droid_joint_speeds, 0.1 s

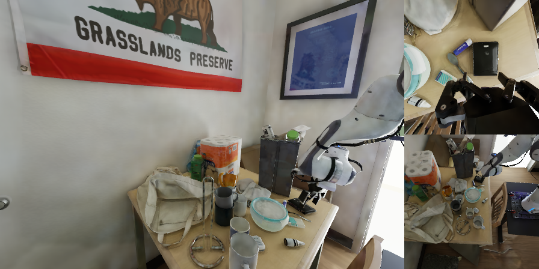R joints -13 24 -14 -135 42 168 133, 468 -280 54, 21 -5 -98, -33 -94 -2, 88. Camera 262 582 563, 77 -60 -20, -61 -79 2

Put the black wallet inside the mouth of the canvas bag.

[-0.12, 0.08, 0.14, 0.03, 0.16, 0.11, -0.12, 0.00]
